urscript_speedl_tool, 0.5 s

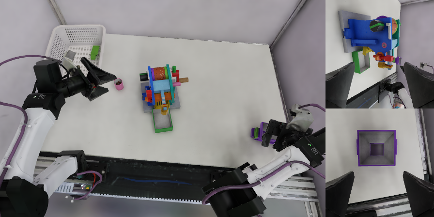R 442 719 245, 20 72 66, 96 -3 -26, 85. L -188 596 412, 63 39 67, 50 -87 3, 84. Camera 829, 1 89 46, 100 -1 0

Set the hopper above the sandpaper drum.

speedl(in_tool([0.000, 0.001, 0.001, 0.00, 0.00, 0.00]), a=5) # right
rq_move(0) # right
speedl(in_tool([0.000, 0.000, 0.000, 0.00, 0.00, 0.00]), a=5) # left
rq_move(0) # left
